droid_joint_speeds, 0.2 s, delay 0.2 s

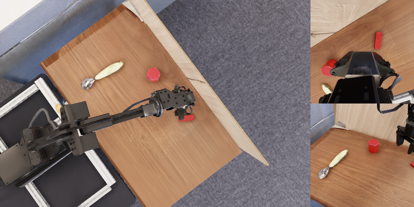R joints -16 35 -6 0 60 10, 387 -113 63, 1 0 -100, -43 -90 0, 44. Camera 294 -129 1064, 4 5 -100, 84 -55 0

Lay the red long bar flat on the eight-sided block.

[-0.05, 0.07, -0.09, 0.00, 0.02, -0.06, 0.22]
